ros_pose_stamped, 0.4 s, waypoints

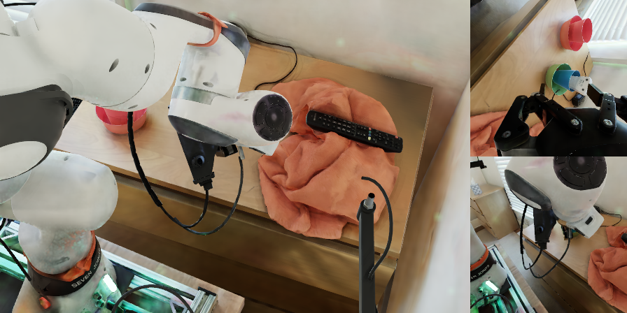R 355 -93 158, 38 56 -73, 47 56 68, 78. Camera -303 -469 1059, 54 25 -80, 42 -91 0
pose: {position: {x: 0.3553, y: -0.0929, z: 0.1582}, orientation: {x: 0.306, y: 0.878, z: 0.354, w: 0.096}}
gripper: {position: 0.0778}

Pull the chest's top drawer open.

pose: {position: {x: 0.3174, y: -0.2382, z: 0.0787}, orientation: {x: 0.481, y: 0.806, z: 0.283, w: 0.198}}
gripper: {position: 0.0788}
